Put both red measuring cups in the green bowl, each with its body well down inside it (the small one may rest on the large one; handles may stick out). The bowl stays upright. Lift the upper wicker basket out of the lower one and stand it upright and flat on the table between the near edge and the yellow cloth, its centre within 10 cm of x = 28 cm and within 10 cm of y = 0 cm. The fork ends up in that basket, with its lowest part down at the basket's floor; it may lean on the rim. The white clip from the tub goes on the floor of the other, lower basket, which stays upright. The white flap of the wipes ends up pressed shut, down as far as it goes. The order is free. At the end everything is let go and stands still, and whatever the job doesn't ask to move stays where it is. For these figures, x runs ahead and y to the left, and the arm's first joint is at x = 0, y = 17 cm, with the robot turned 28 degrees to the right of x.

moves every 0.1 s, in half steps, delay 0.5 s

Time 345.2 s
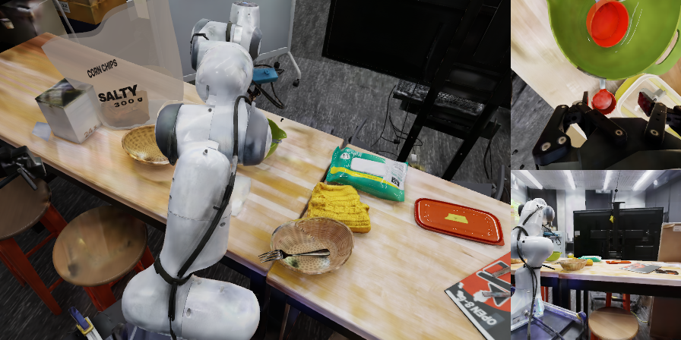C545 R483677496494600498410493458083e477604379

R499500494
R508522511493486507460
R518544527488474514460
R516566527488476514460
R514580527492484511460
R507570517497490508469
R498554510499492506479
R494536509503494505489
R494528509503496505500
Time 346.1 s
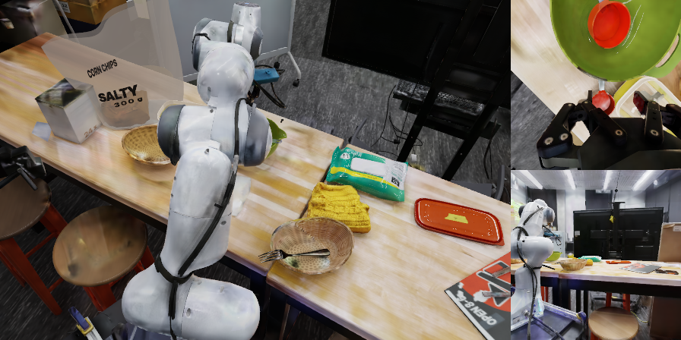C545 R484681497491599493413489452060e478608381

R495526505503496505500
R497520504
R497520504
R497522504
R497524504
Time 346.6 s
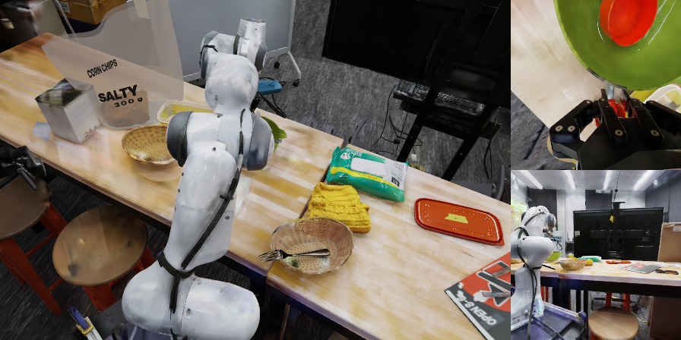C545 R485692498489599490415486450029e479615386

R498526502
R498524502
R498518502
R497510504
R497506504
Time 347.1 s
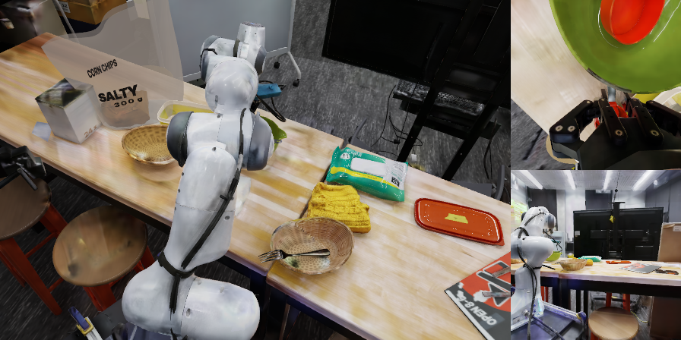C545 R484695498489599490415486450029e479615386

R497504504
R499504504
R500504502
hold
hold
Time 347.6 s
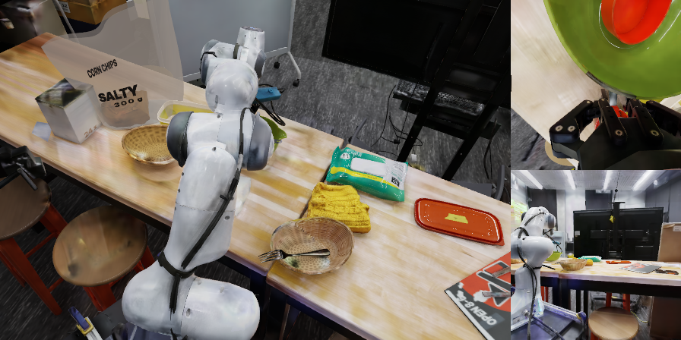C545 R484698498489599490415486450029e479615386

hold
hold
hold
hold
hold
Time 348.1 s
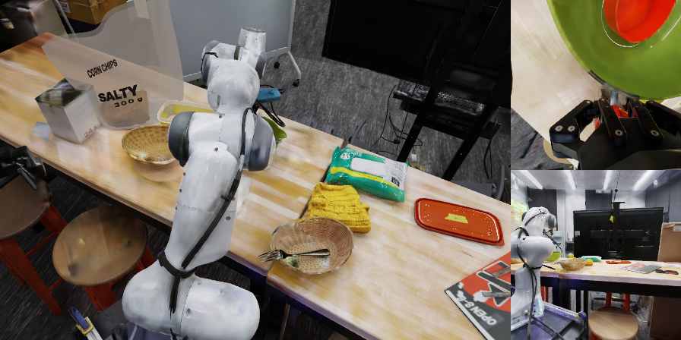C545 R484698498488599491416485448029e480615386

hold
R500498500500500498472
R500498500500500498472
R500498500500500498474
R500498498500500500483
R503492507502500498484
R508486515505500497484
R515472533509500493490
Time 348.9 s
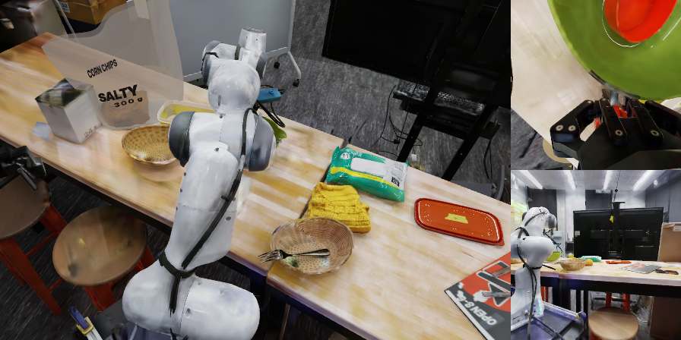C545 R484698498487599491416485448017e480615386

R521460548514500490490
R525446557516500486490
R529438559517500484490
R524428542515490482490
R518418525511478480490
R515412510507468479490
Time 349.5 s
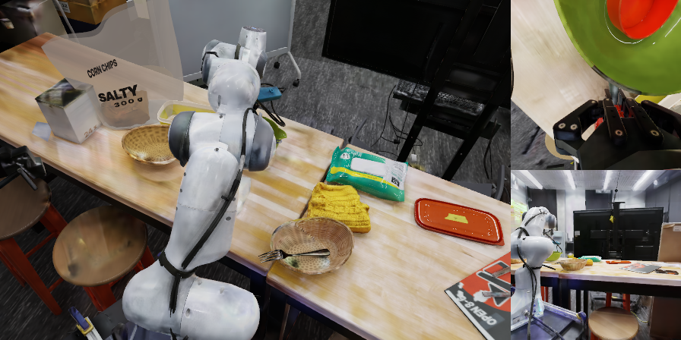C545 R484697500488599494416487448017e480615386

R512404500506464477490
R511430492503474482490
R512458490498486488490
R512484488495494491490
R514500488493496493490
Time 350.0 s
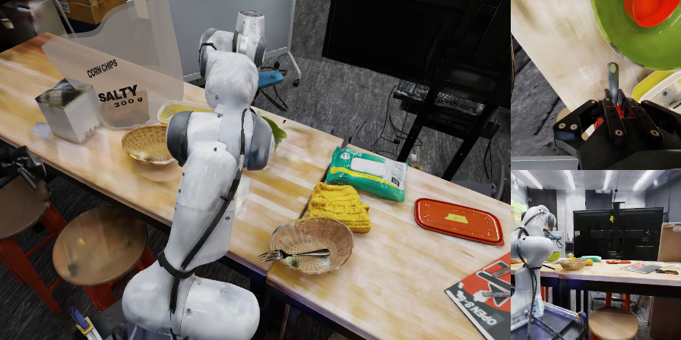C545 R487683508495600505420499440017e479613385

R514502490493498493490
R512502490495498493490
R509500495497498495490
R504498499
hold
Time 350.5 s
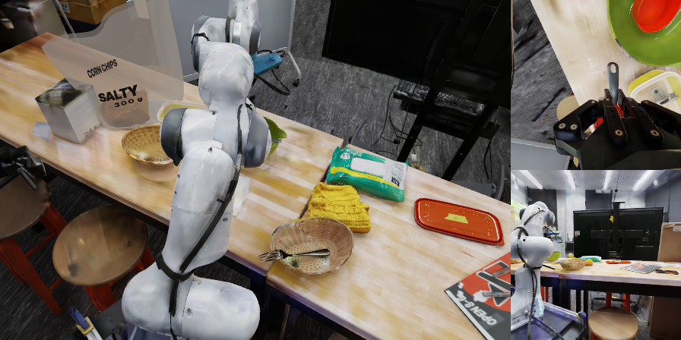C545 R487674509500600508426505433017e477610383

hold
R499498504
R499500504
R499502504
R499502504
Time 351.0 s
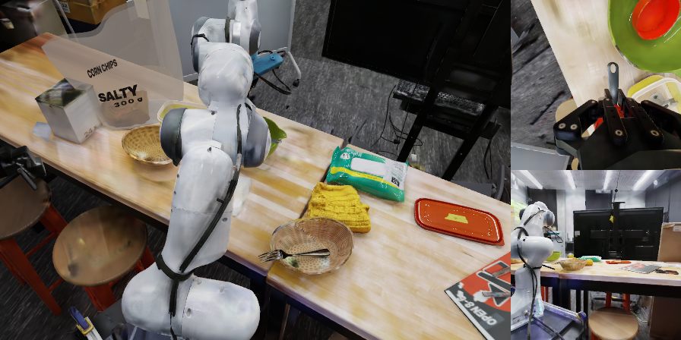C545 R488674507502600506427505432017e477610383

R500502502
hold
hold
hold
hold
hold
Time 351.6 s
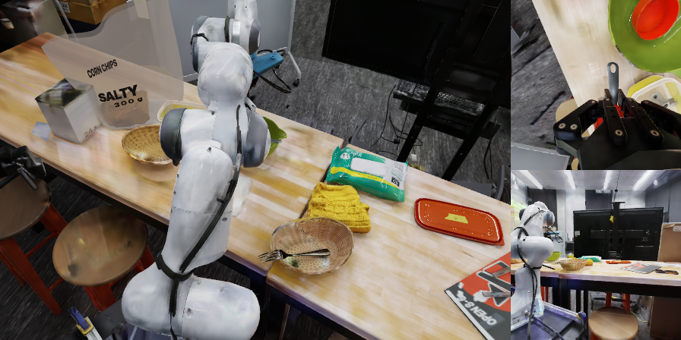C545 R488674507502600506427506432017e477610383

R510492473491496493490
R521484445484492485490
R527478433480490483490
R529470420479490480490
R531466408475488480490
R529468407477488480490
R530470401475488480490
R531474396475486480490
R528478399477488480490
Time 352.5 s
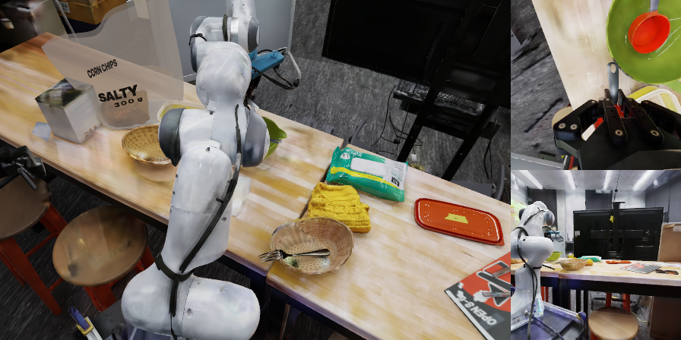C545 R492673501510600497431505428017e476609383

R523490404471488479490
R519500408467488477490
R510514421462488474490
R506522434460490473490
R502530446458490473490
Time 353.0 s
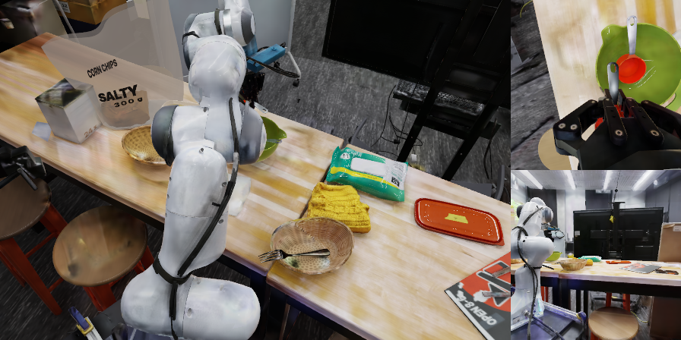C545 R498667487523596484437502423017e474605380

R505538458458490473490
R509544469467492479490
R513546480474494484490
R517540482481496489490
R519530485487498492490
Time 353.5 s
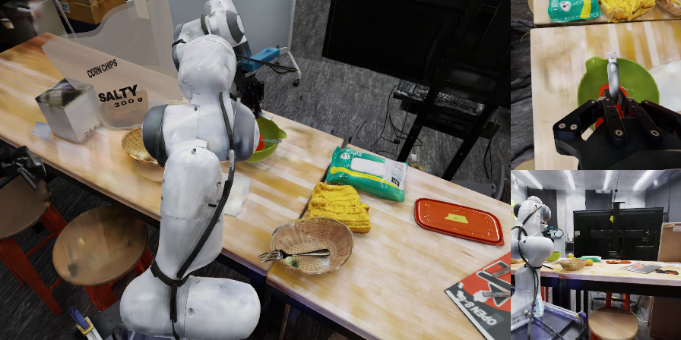C545 R500668473539585464441493419017e470605380

R516522488493498495490
R514516490
R510516489
R510518489
R512520490
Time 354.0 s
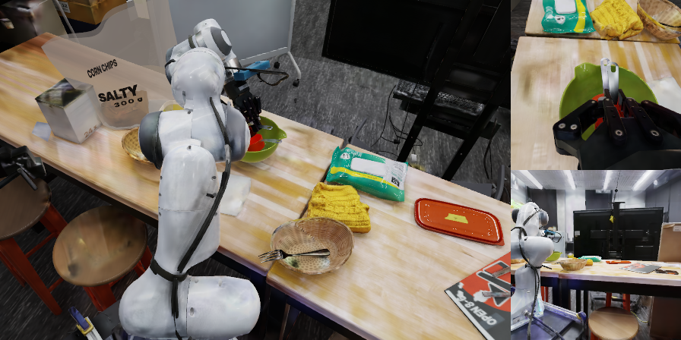C545 R501677468549573452443486419017e467611384

R512522490
R511520494
R509516495
R509514497
R506512499
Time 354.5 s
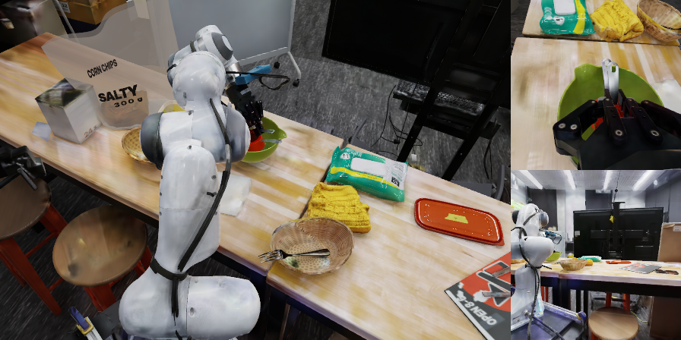C545 R503679467550571450442485420017e467612385

R506510499
R506510499
R507508495
R505504493
R501500492
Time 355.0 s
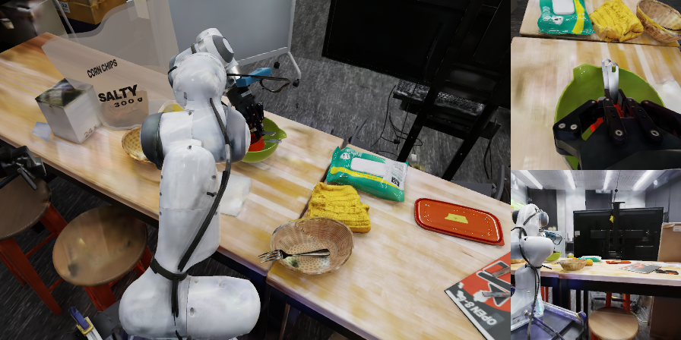C545 R503680466550570450442484420017e467612385

R499496494
R497496495
R496500499
R496502499
R496504501
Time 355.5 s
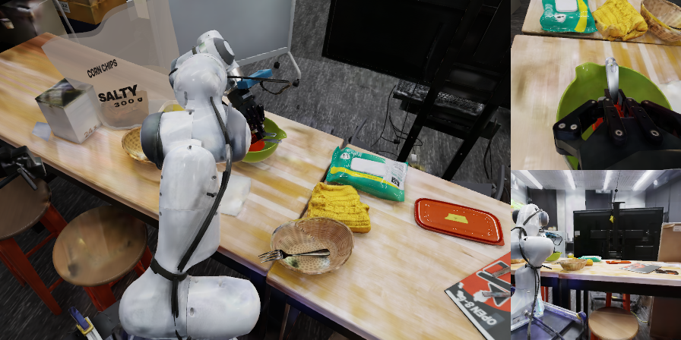C545 R504682467551571451444485419017e467611385

R498504502
hold
hold
hold
hold
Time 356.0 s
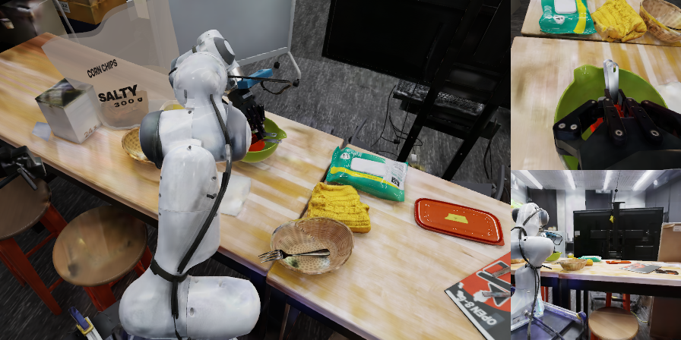C545 R504681466551571451443485419017e467610384

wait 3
R499500504500500500518
R499500504500500500518
R499500504500500500518
R499500504500500500510
R487482516
R476466527
R476444523498500500540
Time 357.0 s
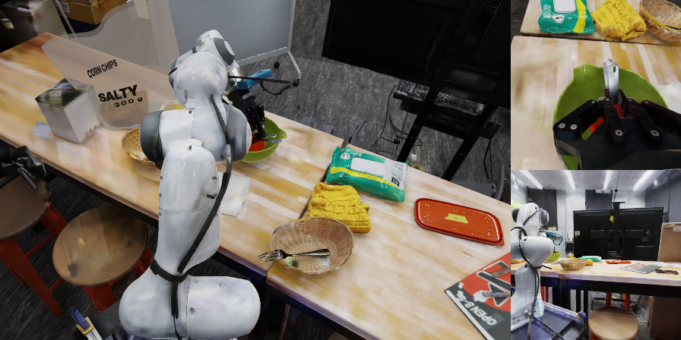C545 R504681466551571451443485419024e468610384

R480428513496500499540
R489444506494500499540
R494464501494498499538
R498484500492498499528
R499494496492498499519
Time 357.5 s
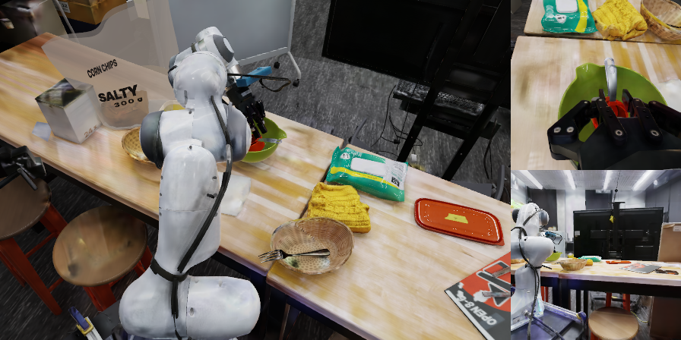C545 R502678468550572453443487419037e467611384

R499496496492498499509
R499494494492498499500
R499494496494498499500
R498494498
R500496500
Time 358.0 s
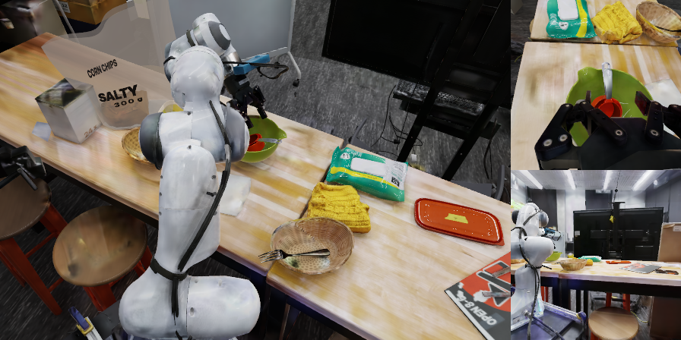C545 R501671470550573453443487419084e466613386

hold
hold
hold
hold
hold
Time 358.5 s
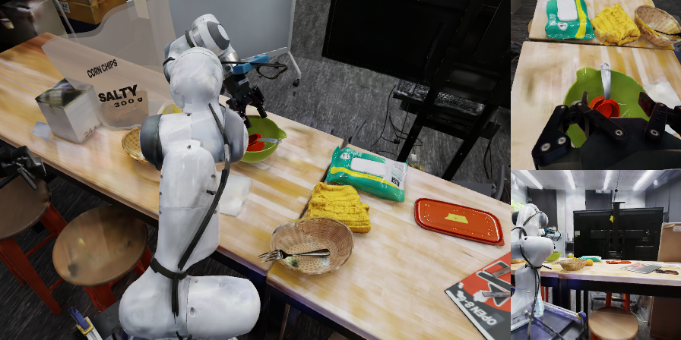C545 R501671469550571451444484419084e466614387

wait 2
R498502500502502500500e500498498
R491504505506506499500e500496498
R480508511514510498500e499492496
R466514521524516500500e497488491
R449520530534524501500e496482487
R433524538544530503500e497474483
R424520543550538504500e498468477
R414516543554544506500e498460473
